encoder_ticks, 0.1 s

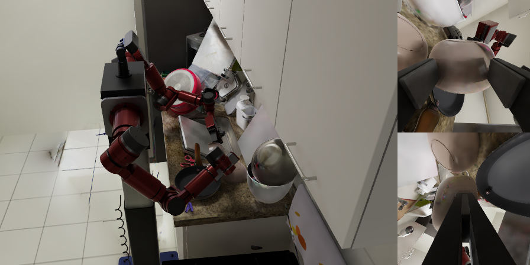R joints 134 -84 60 77 71 -79 -93, 419 -157 292, 4 82 -57, -77 -34 -54, 0. L joints -116 -93 131 -68 -93 53 16, 429 1 303, -3 -99 -17, -38 -14 91, 61. Camera 109 -1553 1459, 12 82 -56, 99 -14 0
3573,1090,2728,2920,2856,1152,988,0,729,990,3540,1279,988,2650,2227,61

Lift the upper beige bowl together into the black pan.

3566,1089,2738,2914,2868,1153,997,0,725,987,3543,1285,984,2650,2206,60
